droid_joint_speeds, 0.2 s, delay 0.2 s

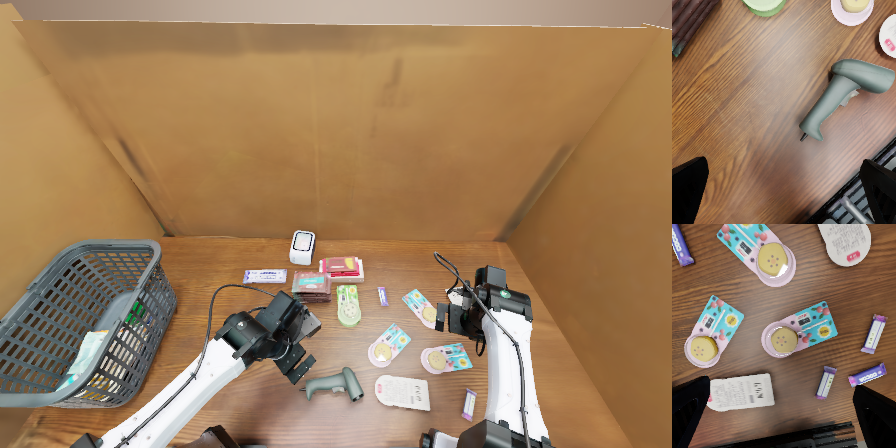R joints -21 80 78 -78 -2 -6, 257 -343 218, 21 -5 -98, -28 -96 -1, 99. L joints -35 71 66 -65 4 10, 208 83 204, 24 -24 -94, -71 -70 0, 99. Camera -45 -14 913, 71 0 -71, 1 -100 1

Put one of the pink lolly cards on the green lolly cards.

[0.16, -0.09, -0.26, 0.04, 0.11, -0.54, 0.00, 0.15, 0.05, -0.06, 0.23, 0.45, -0.46, 0.00]
